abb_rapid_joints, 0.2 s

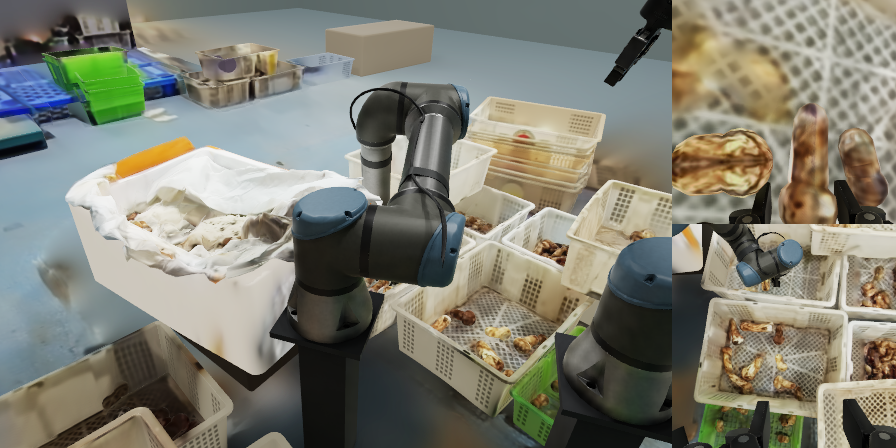R joints -81 -85 -98 -78 108 -59, 499 -206 752, 13 33 -93, 93 -36 0, 50. L joints -84 -168 -86 -21 111 -157, 595 256 34, -14 37 -92, 34 89 31, 45. Camera -580 16 979, 81 28 -52, 33 -94 0
T_ROB_R: MoveAbsJ [-81.4,-85.2,-97.5,-78.2,107.5,-59.4], vmax, fine, tool0;
T_ROB_R: g_MoveTo 49.9;
T_ROB_L: MoveAbsJ [-84.0,-168.4,-86.3,-21.0,111.2,-156.8], vmax, fine, tool0;
T_ROB_L: g_MoveTo 44.7;

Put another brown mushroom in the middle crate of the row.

T_ROB_R: g_MoveTo 49.4;
T_ROB_L: MoveAbsJ [-83.7,-165.1,-88.9,-21.5,111.7,-155.1], vmax, fine, tool0;
T_ROB_L: g_MoveTo 44.6;
